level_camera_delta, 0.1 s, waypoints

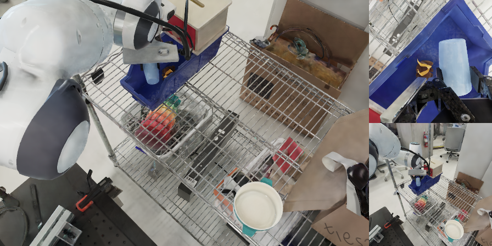R -102 798 645, -3 100 7, -99 -2 -10, 45. Camera 925, 0 87 49, 100 0 0

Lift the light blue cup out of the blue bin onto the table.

R499460430496542503460
